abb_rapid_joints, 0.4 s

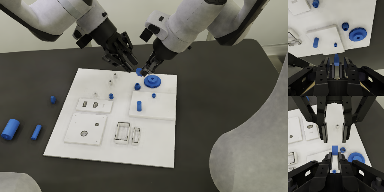R joints -11 19 10 -125 -130 210 30, 472 -98 134, 25 43 -87, 86 -51 0, 11. L joints 1 25 -20 -113 -37 121 -98, 498 -52 143, -33 -56 -76, 86 -51 0, 31. Camera -151 5 702, 67 -10 -74, -15 -99 0
T_ROB_R: MoveAbsJ [-11.1,19.5,10.0,-125.2,-130.2,210.4,30.5], vmax, fine, tool0;
T_ROB_R: g_MoveTo 11.3;
T_ROB_L: MoveAbsJ [0.6,25.0,-20.1,-113.2,-37.3,121.1,-98.4], vmax, fine, tool0;
T_ROB_L: g_MoveTo 30.9;

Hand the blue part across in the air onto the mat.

T_ROB_R: MoveAbsJ [-11.1,19.5,10.0,-125.2,-130.1,210.3,30.5], vmax, fine, tool0;
T_ROB_R: g_MoveTo 0.0;
T_ROB_L: MoveAbsJ [-1.4,25.1,-19.9,-114.8,-36.6,124.9,-100.1], vmax, fine, tool0;
